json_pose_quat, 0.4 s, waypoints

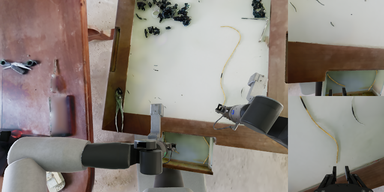R 281 -239 52, -1 3 -100, -64 -77 -2, 20. L 167 -12 39, -11 -20 -97, -3 -98 21, 24. Camera 299 -23 723, 12 14 -98, -8 -99 -15
{"right": {"position": [0.281, -0.239, 0.052], "rotation": [0.013, -0.941, 0.339, 0.008], "gripper": 0.020}, "left": {"position": [0.167, -0.012, 0.039], "rotation": [0.103, 0.993, -0.023, -0.054], "gripper": 0.024}}

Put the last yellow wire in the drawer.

{"right": {"position": [0.298, -0.243, 0.050], "rotation": [-0.001, -0.930, 0.368, -0.001], "gripper": 0.019}, "left": {"rotation": [0.103, 0.993, -0.024, -0.053]}}
